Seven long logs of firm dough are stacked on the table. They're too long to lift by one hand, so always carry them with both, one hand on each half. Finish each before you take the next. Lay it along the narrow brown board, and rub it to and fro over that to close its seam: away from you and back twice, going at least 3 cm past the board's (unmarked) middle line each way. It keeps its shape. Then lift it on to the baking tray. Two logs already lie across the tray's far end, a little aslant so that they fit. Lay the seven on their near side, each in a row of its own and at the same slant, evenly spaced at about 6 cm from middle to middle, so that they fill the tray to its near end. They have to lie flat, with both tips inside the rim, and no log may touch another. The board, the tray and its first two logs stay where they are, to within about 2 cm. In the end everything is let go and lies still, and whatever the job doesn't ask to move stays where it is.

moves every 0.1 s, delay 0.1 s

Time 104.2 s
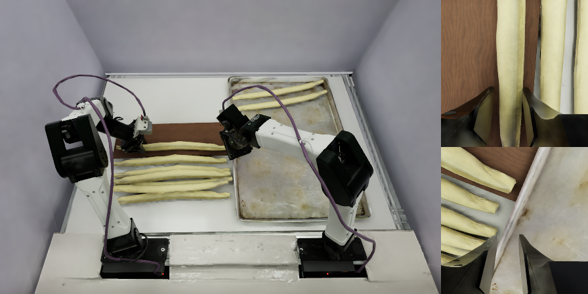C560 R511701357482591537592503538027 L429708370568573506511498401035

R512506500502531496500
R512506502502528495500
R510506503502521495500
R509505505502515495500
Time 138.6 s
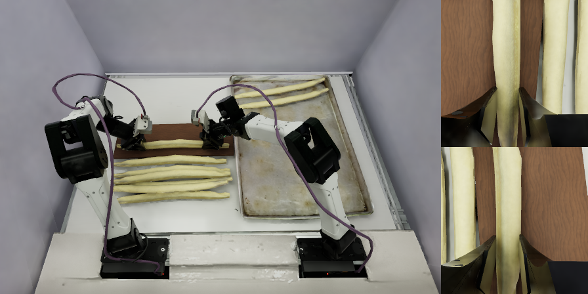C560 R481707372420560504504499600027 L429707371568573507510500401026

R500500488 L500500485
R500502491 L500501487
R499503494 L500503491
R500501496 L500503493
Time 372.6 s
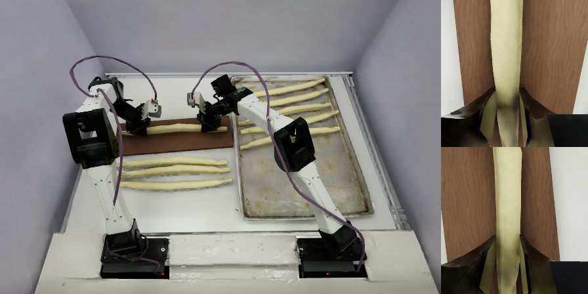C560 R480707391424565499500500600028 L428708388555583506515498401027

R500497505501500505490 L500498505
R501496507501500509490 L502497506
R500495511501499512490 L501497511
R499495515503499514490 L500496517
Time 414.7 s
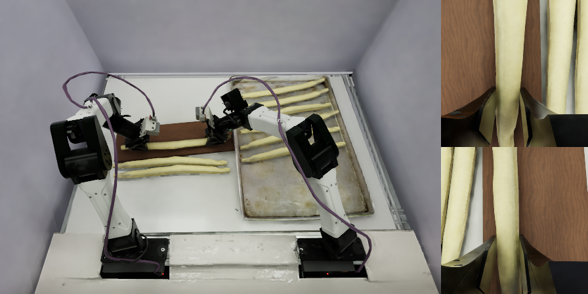C560 R484705376418557492490498599027 L432707373561579504506501400028

R494503536500499502490 L494509534501499499490
R496504528 L495507525
R496503527498499502490 L495505525
R498505521497499503490 L497505519
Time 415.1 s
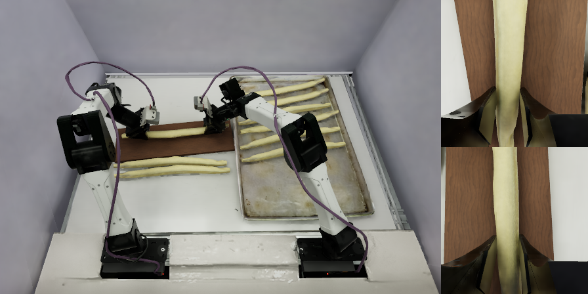C560 R482704388418557495490494599027 L430707385560579508507505400028

R500508515496499502490 L498506512497500498490
R500510511495499502490 L498506508496499498490
R499510508495499502490 L498506506497499498490
R500515504495499502490 L499509503497499498490
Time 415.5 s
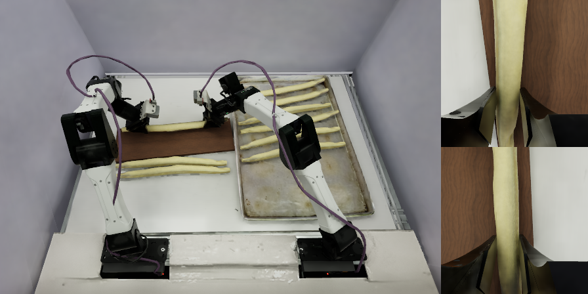C560 R482704394418557496490492599027 L429706390560580509506507400028

R501518501495499502490 L500512499496499498490
R501520500495499502490 L500512498496500498490
R501515499495499502490 L500509497496500498490
R501509499495499502490 L500505497496499498490
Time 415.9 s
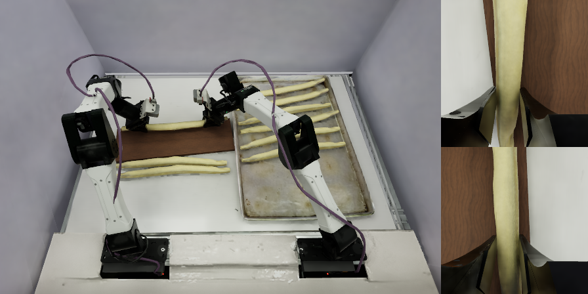C560 R481704394418556496490492599027 L429706391560580509506507400028

R501509499495499502490 L500505497496500498490
R501509499495499502490 L500505497496500498490
R501509499496499502490 L500505498497500498490
R501509500496499501490 L500505498497500498490
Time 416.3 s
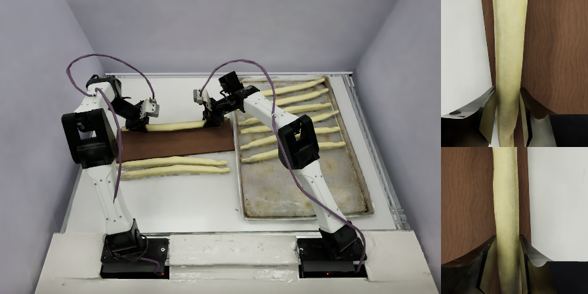C560 R481704394417556496490493599027 L429706391560580509506506400028

R501509500496499501490 L500506499497500498490
R500509500497499501490 L500505499498500498490
R500507498 L501504499
R500503498 L501501498
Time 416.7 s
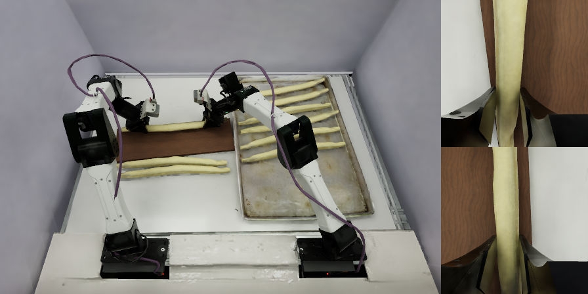C560 R481705394417556494489495599027 L429707391560580507507504400028

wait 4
L501498500
L502499500
L502499500
L502499500
L502499500
R500509501 L501504501
R500517503 L501509502
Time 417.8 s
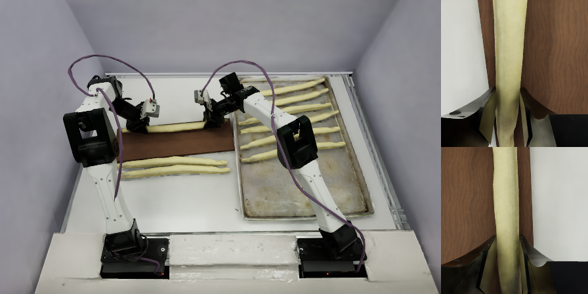C560 R482706394417555493489496599027 L429707390560579506507503400028

R500514503 L501507503
R500510503 L500505503
R500496501 L500494502
R500485500 L500485501
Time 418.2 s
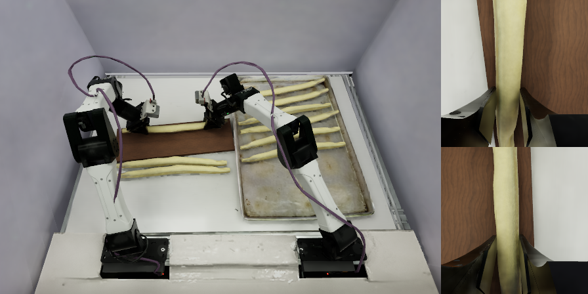C560 R482707394416554492489497599027 L429708390561579506507503400028

R501485491 L501485492
R503485483500501499490 L502486483500500500490
R504487469500501498490 L504488470499500500490
R505487457498501497490 L505488457
R503488458500501497490 L503489459499500501490
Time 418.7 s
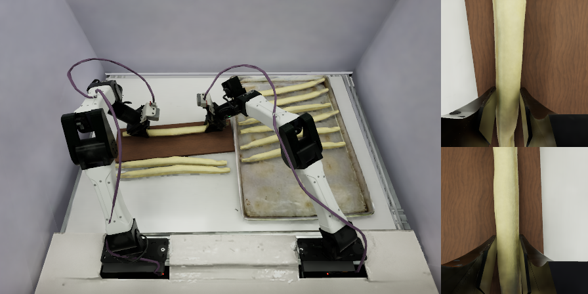C560 R483707388416553490488499599027 L431708384563578504507500400028

R500488461501502498490 L500489463
R499489468503502498490 L499490471502500503490
R498490476504502498490 L498491479503500503490
R496490485505502498490 L497492487504500504490
